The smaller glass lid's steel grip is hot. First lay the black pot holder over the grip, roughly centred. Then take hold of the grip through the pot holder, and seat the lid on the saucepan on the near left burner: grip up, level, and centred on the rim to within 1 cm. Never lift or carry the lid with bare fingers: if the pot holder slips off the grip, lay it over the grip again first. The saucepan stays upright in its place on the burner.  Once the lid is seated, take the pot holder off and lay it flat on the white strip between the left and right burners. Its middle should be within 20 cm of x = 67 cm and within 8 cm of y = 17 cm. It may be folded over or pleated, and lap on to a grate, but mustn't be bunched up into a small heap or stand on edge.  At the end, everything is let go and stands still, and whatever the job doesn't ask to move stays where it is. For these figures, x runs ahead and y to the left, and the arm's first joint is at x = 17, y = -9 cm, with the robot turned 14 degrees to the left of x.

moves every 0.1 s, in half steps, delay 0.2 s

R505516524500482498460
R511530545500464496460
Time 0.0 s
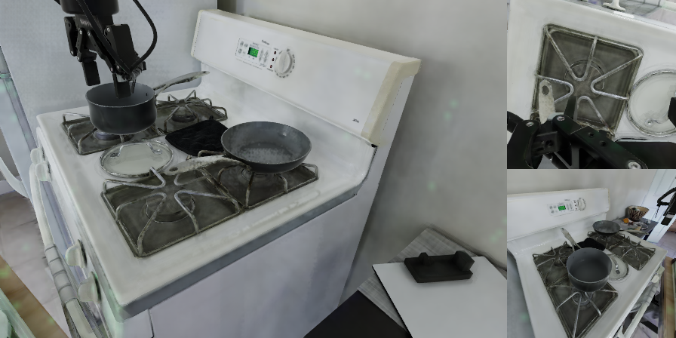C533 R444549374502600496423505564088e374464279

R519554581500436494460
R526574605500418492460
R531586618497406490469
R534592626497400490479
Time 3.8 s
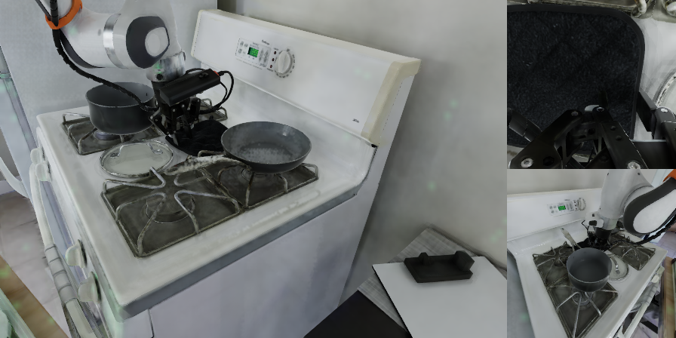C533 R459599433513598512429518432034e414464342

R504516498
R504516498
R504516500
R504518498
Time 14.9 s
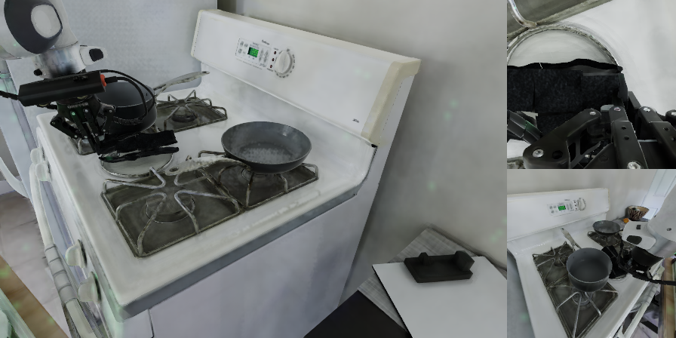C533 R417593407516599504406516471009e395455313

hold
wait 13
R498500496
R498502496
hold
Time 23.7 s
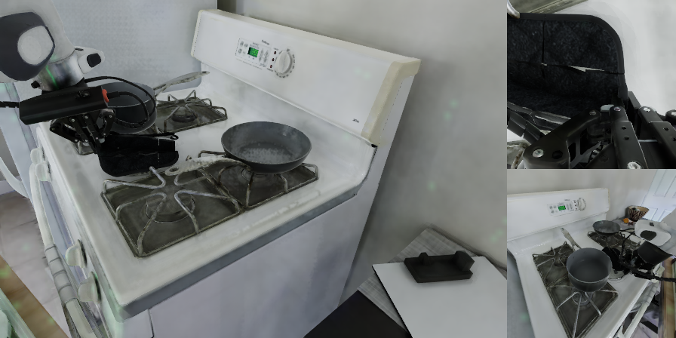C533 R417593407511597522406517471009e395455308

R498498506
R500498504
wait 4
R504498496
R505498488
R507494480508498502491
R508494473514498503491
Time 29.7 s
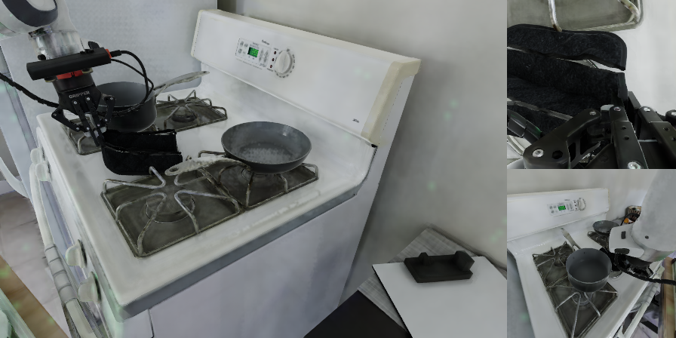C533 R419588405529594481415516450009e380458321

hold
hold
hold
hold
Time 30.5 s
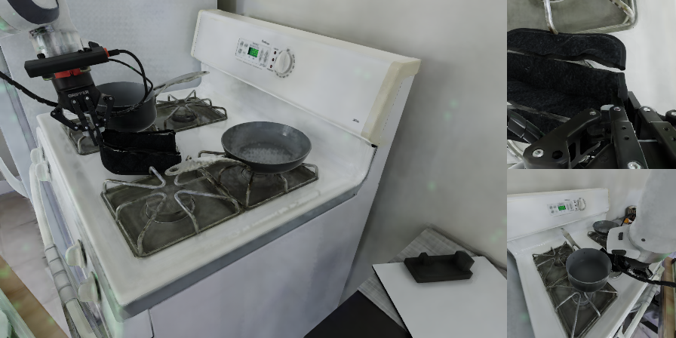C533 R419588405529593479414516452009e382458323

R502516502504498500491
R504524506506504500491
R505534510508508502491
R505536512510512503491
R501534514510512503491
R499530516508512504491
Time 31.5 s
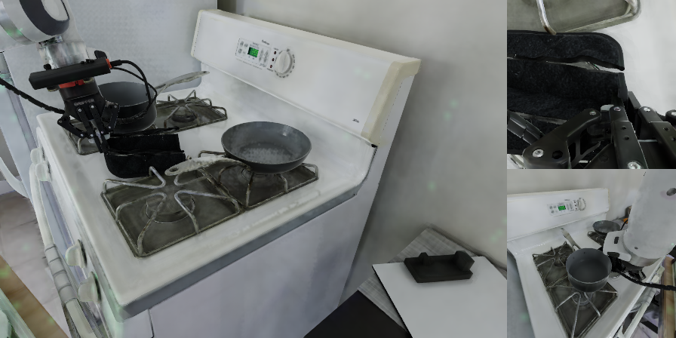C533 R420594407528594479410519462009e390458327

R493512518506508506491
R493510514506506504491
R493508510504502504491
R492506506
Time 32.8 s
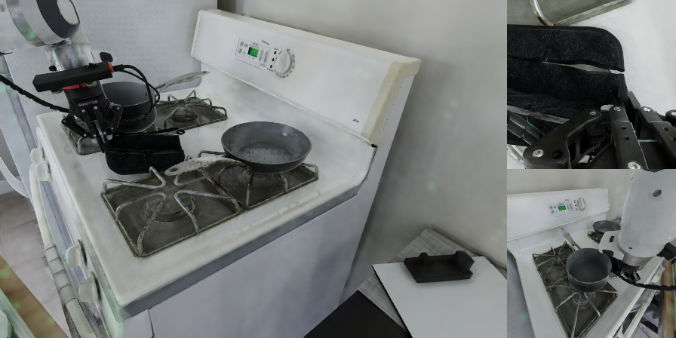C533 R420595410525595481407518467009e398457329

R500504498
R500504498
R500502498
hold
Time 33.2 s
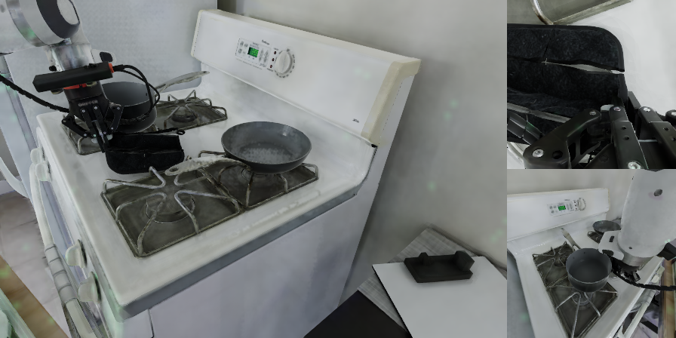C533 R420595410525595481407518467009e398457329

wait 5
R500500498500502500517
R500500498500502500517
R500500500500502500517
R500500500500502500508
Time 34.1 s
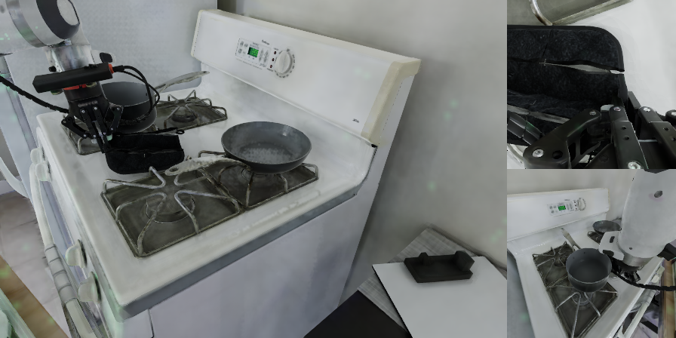C533 R420596410525595481407518467018e398458329

hold
hold
hold
hold
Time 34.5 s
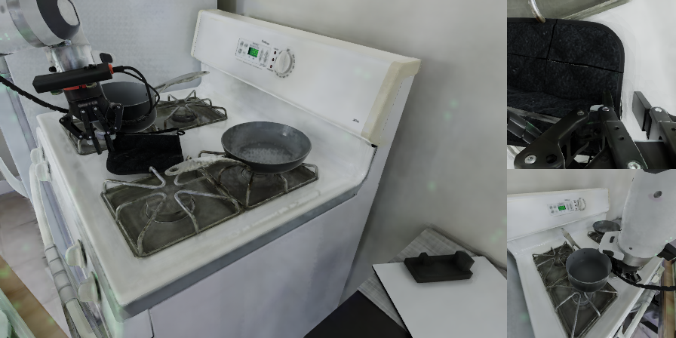C533 R419596410525595481407518467026e399458329

hold
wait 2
R500484494504498502500
R500472498510498501500
R504446498522496503500
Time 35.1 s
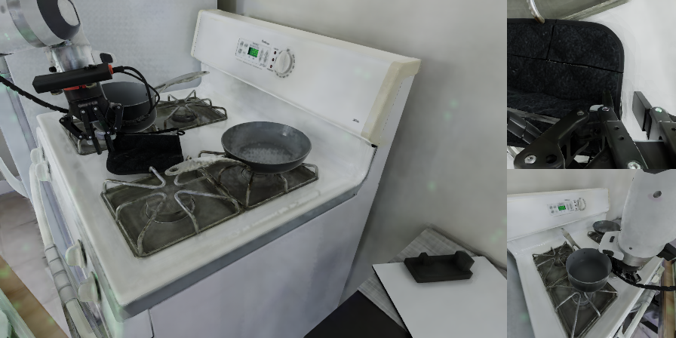C533 R419596410523595481406516469026e396457328

R524430497522518497526
R534422496516542497526
R542424499508566502523
R544434495499582510513
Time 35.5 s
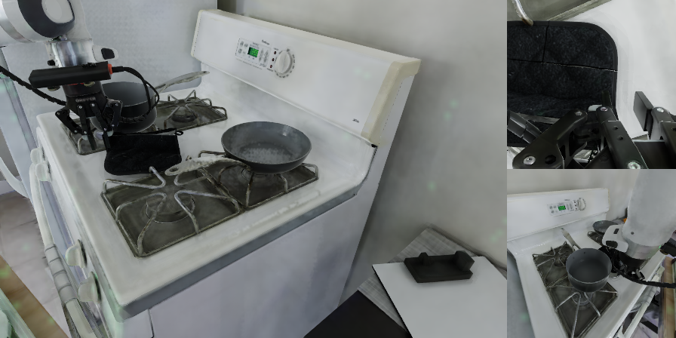C533 R419590410517598487403514480039e386458325

R540446502495594516500
R539452508495598520500
R533464514495600524500
R527472518494600526500e608492524
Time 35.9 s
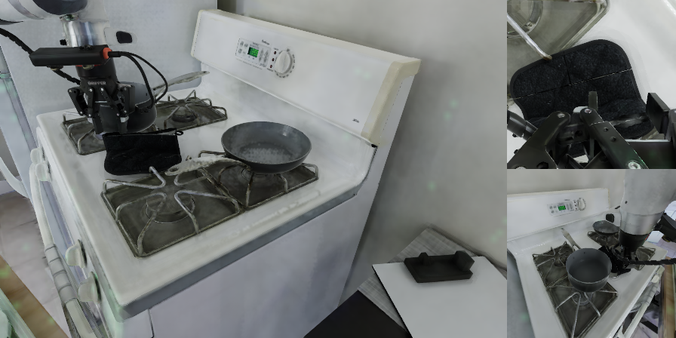C533 R427582409508598482403512523053e384458324

R526484527494602528500e627496520
R526492533494602528500
R528504536496602530500
R530512540494600530500
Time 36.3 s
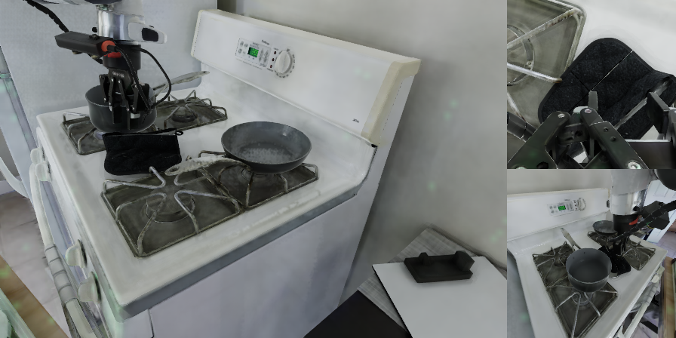C533 R434579412490598482427505568052e396457327

R526514538494592528500
R526516538496584526500e608520504
R522514535495572522500
R518514533497562518500
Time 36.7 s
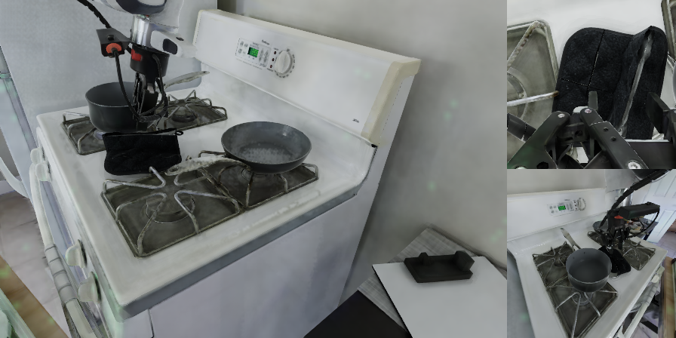C533 R441581416472595490468500595053e413458328

R502508526497542514500
R493502520498524508500
R487498515500512506500
R487496511500506504500
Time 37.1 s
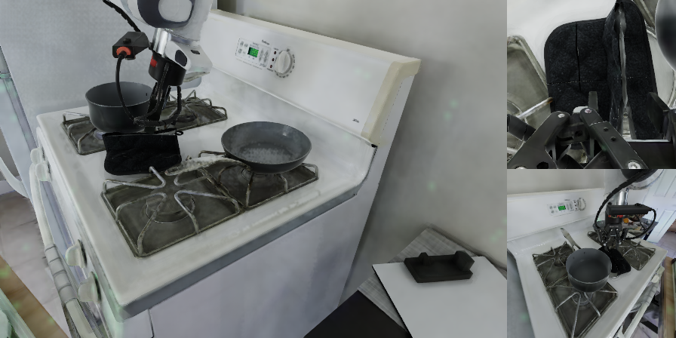C533 R445583419464593497492501600053e421460327

R488496507
R490498507
R494498502
R496498500
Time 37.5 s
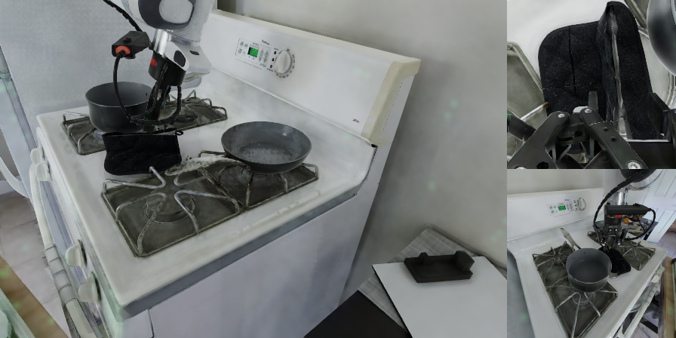C533 R443583420463593497494500600052e422461328

hold
hold
hold
hold
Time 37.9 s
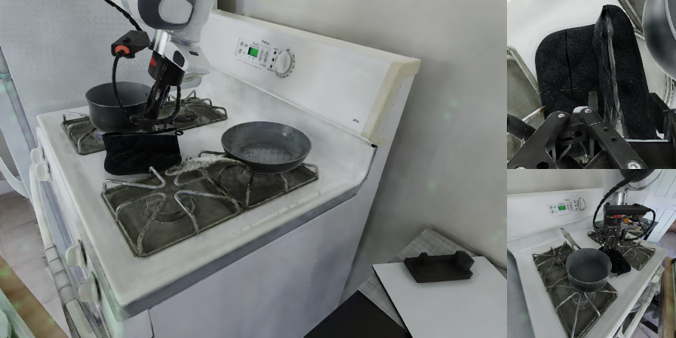C533 R443583420462593498495500600052e422461328

hold
hold
hold
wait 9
R498504500510496491494
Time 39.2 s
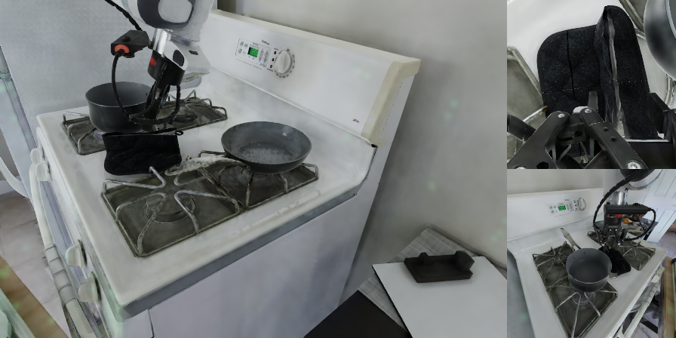C533 R443583420463593497495501600052e420460328

R494508498519494481494
R494512496524494470500
R493518486526494460500
R497518476525494456500
R500520472527494454500
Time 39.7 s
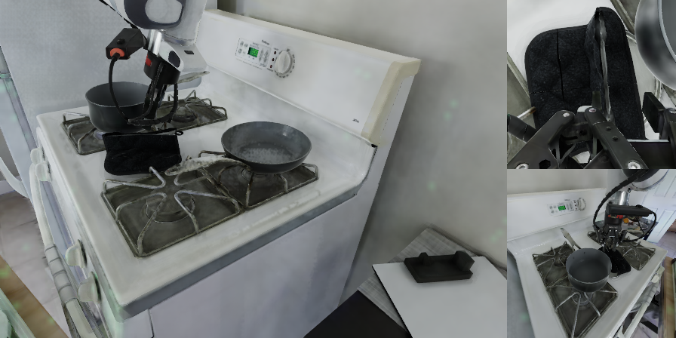C533 R441583423470595509492488599046e409458327

R502518472527494452500
R504518472525494452500
R507528476516494463500
R509536481509496475500
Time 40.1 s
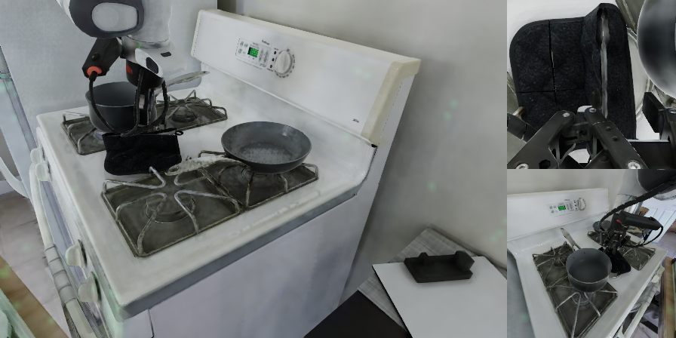C533 R439585422485596522486476596046e395457326

R509536489503498486500
R506538500
R502538506
R500538508
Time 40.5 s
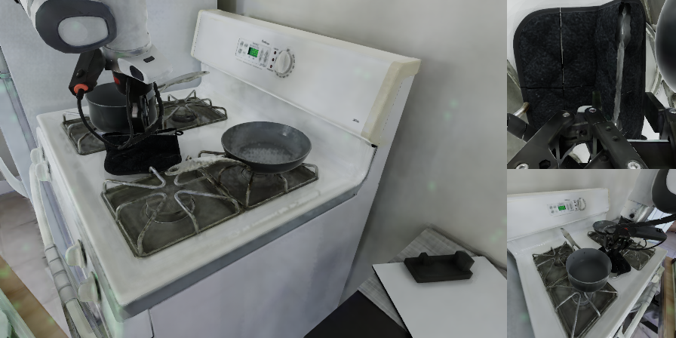C533 R440588420495597525483474595046e390457325

R500534508
R500532508
R499532510
R499528510
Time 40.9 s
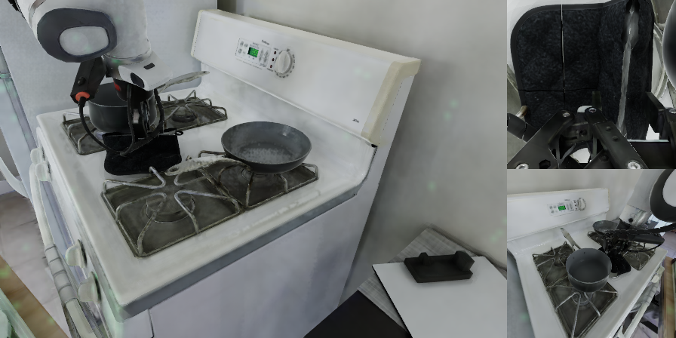C533 R440591420495597525481474595046e394457326

R497528510500502502491
R497526510500502502491
R494522508500502502460
R494520504500502502463
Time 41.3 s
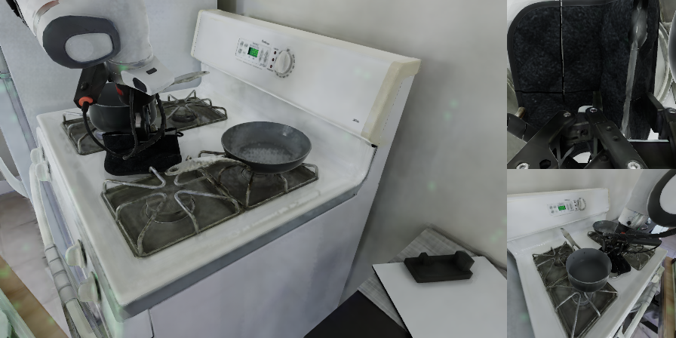C533 R440593421496597525481474595037e397457327

R492518504500502502465
R490522501498502502474
R488522499498502502477
R490524497498502504479
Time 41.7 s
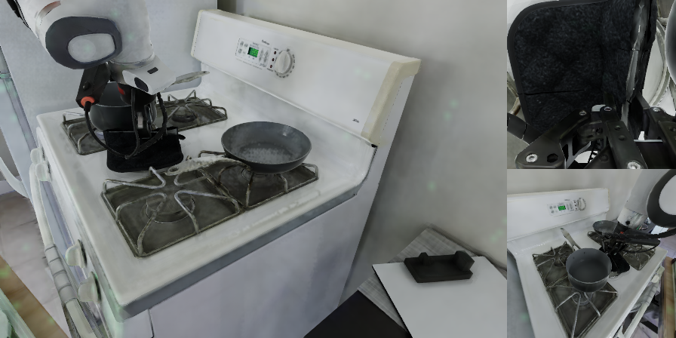C533 R441592422496596526481474595022e398457327

R490524497498502504479
R490524497498502504479
R490524497
R490524497
R490524497
R490524497
R490524497
R490524497
R490524497
R490524497
R490524497
R490524497
R490524497
R490524497
R490520495498494504490
R488516495498488504490
R483514489498476504490
R479514483498466504490
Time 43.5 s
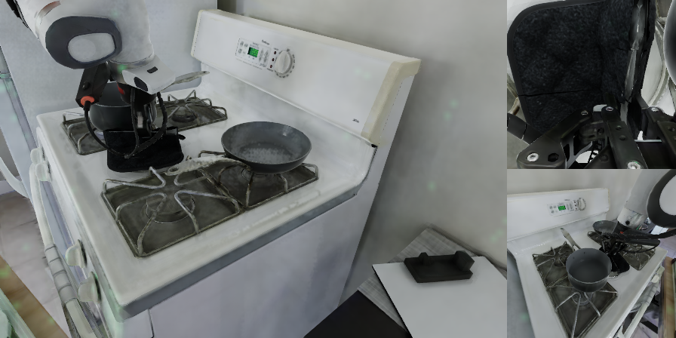C533 R441592422496596526481474595021e398457327

R473514478496464504490
R468516474496466504490
R466518472494470502490
R468518472494476502490
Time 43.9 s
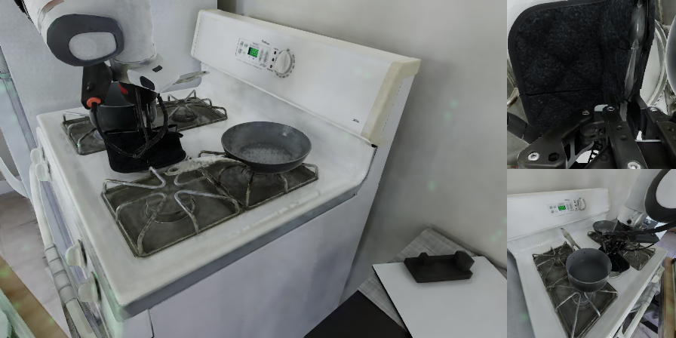C533 R440591422493596526468473591018e397457327

R466520470494476502490
R464522470494476504490
R464522468494478504490
R468522472494484504490
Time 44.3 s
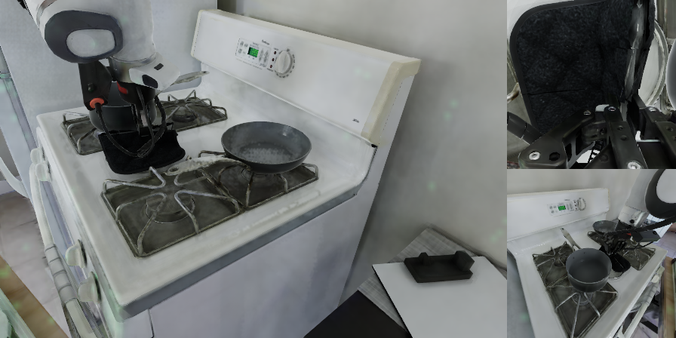C533 R439591421490596525458473587017e396457326

R470524474494488504490
R474524475494492502490
R474524475494494502490
R476524475494494504490
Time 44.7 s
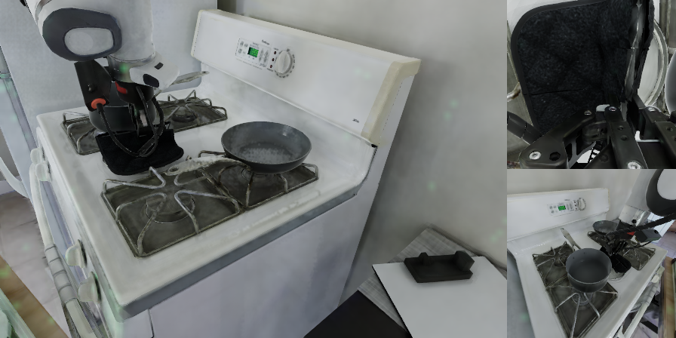C533 R438591420489596525454473585016e395457326

R477526477494496504490
R477526477494496504490
R477526477494496504490
R472526474494496504490
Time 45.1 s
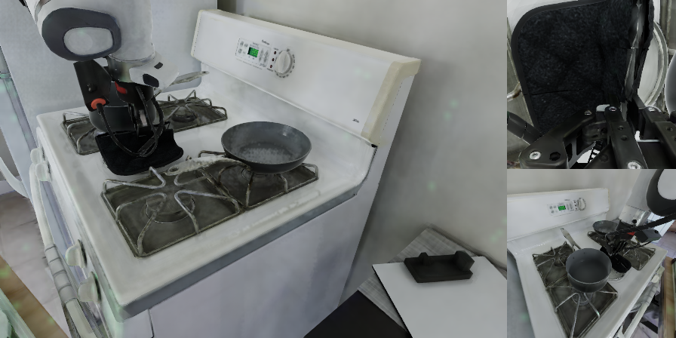C533 R438591420489596525454473584016e394457326

R468526468494496504490
R466526464494496504490
R464526462494496502490
R460526460492496502490
R459526458490494503490
R457526458490494503490
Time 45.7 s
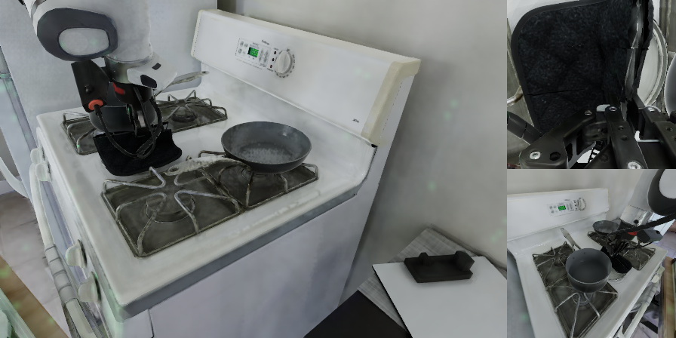C533 R436590419489596526454472584016e392457325

R459526458490496503490
R459528458490496503490
R461528458490496503490
R461528458488496501490
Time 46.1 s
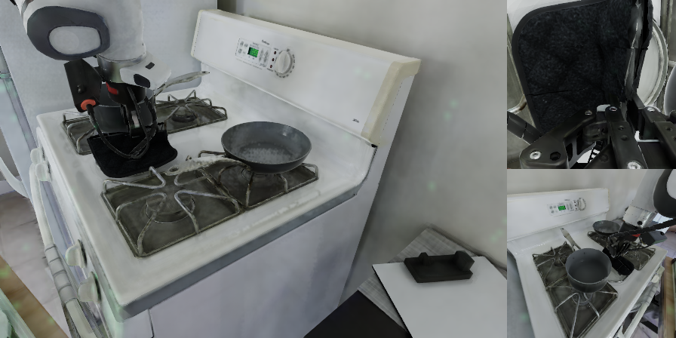C533 R434590417490596524453474584015e388457324

R461528458488496503490
R461528458488498501490
R461528458486500501490
R463530456486500501490
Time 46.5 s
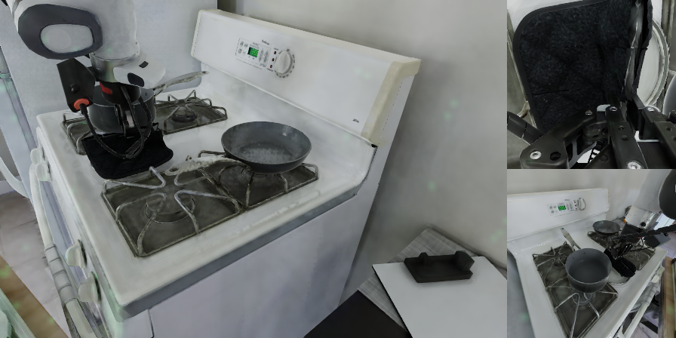C533 R431590415490597523451475584015e385457323

R463530456486502501490
R465530456484502499490
R463530456482502497490
R463530454480502495490
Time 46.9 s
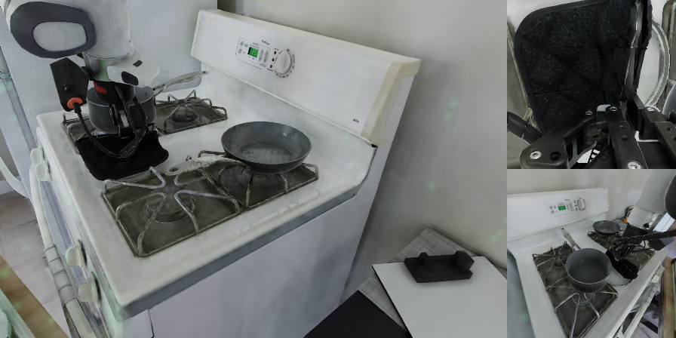C533 R429590414491597521451477584015e381458322

R463530456478502493490
R463530454476502493490
R500500500500500500490
R500500500500500500490
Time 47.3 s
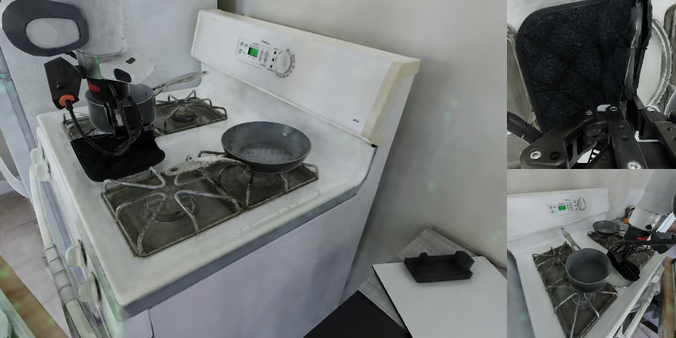C533 R428590413494598518451482585015e378458321

hold
hold
hold
hold
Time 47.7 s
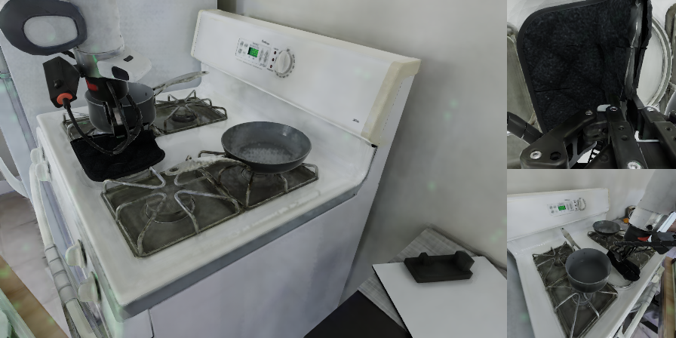C533 R428589413494598518451482585014e377459320

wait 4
R494504498
R490504495496498498490
R485506491
R481506487492500498490
R477508483490500499490
R475508479490500497490
R470510476486500497490
R466510472482502495490
R462512468480502495490
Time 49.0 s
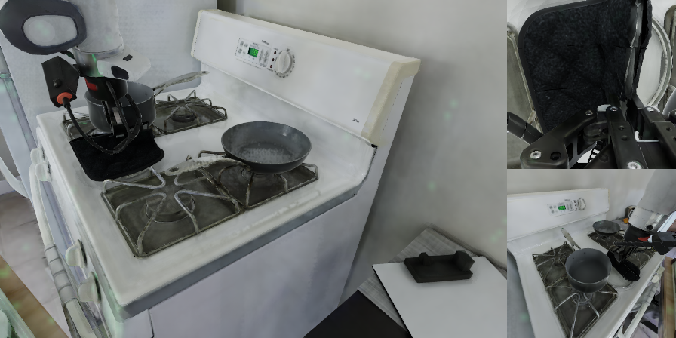C533 R427589413495598518450482585014e377459320

R458514466478504497490
R456516461476504497490
R453520459474504500490
R451522455472504500490
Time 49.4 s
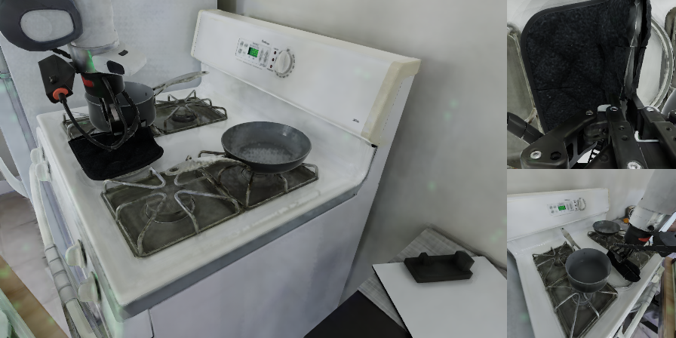C533 R426588413499599515449487585014e374459319

R500500500500500500490
R500500500500500500490
hold
hold
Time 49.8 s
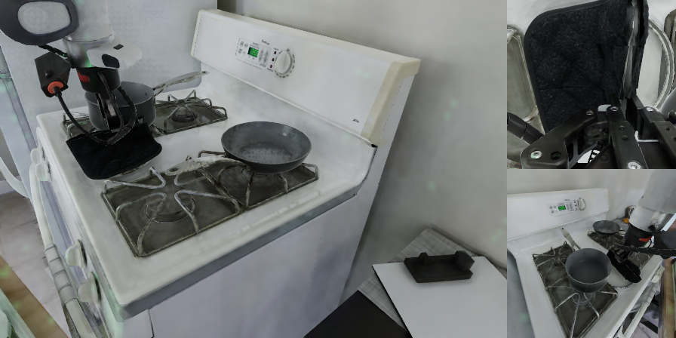C533 R426587413501599513449489585012e372460319

R494504498500500500489
R492506498500500500493
R494506498500500500495
R496506498498500500495
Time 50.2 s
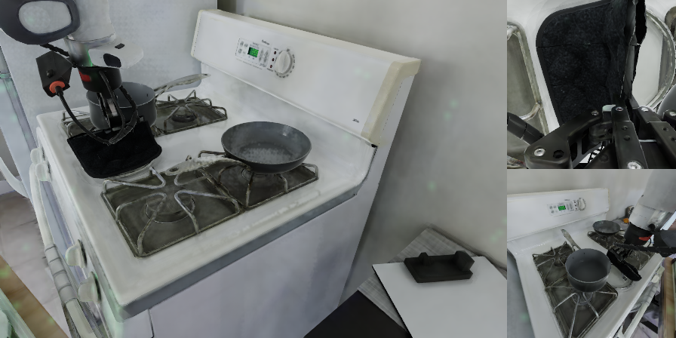C533 R426586413501599513448489585006e372460319

R498506496498500500495
R498506496
R498506496
R500506496
R500504496
R500504496
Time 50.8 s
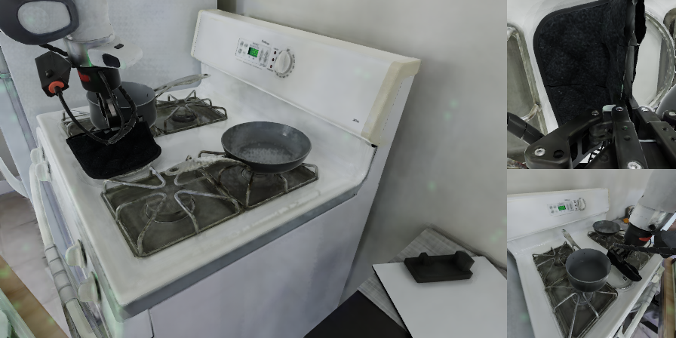C533 R426587413501599513448489585006e372460319

R500504496
R502506496496496504495
R506508494492492508495
R508510494491484511495
R508512496489480513495
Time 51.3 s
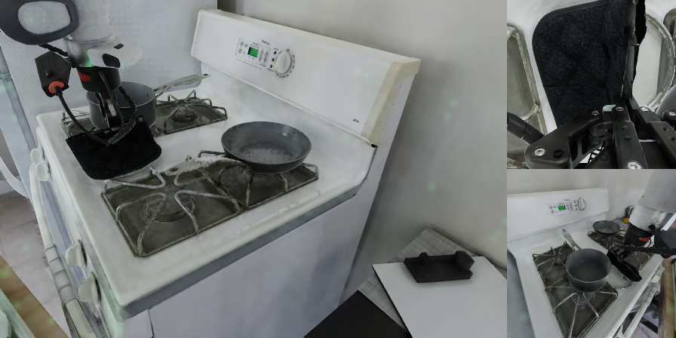C533 R426587413500599513447489584006e373460319

R508512496488472509495
R508512496490464505495
R506512496492460502495
R504514496492458500495
